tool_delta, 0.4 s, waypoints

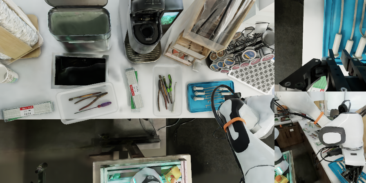R 655 810 -21, 24 97 -2, -8 4 100, 21. Camera 891, 16 98 6, 99 -16 0

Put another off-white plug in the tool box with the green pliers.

R482507523499497510501
